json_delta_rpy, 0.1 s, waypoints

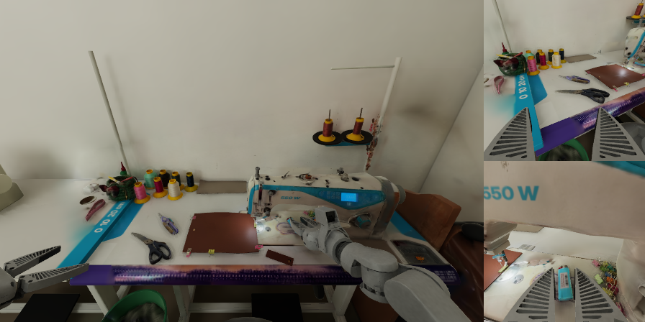R 429 -188 49, 88 22 -42, 24 -97 -1, 35. L 230 489 109, 80 -37 -47, -42 -91 0, 119. Base. Camera -123 24 582, 89 0 -45, 0 -100 0

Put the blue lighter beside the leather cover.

{"right": {"position": {"x": 2.1, "y": -2.3, "z": -1.6}, "rotation": {"roll": -0.2, "pitch": 1.0, "yaw": 4.8}, "grip": 0.30}, "left": {"position": {"x": 0.0, "y": 0.2, "z": -0.1}, "rotation": {"roll": 0.3, "pitch": 0.2, "yaw": 0.2}}, "base": {"forward": -0.5, "left": 0.3, "turn_left": 0.0}}
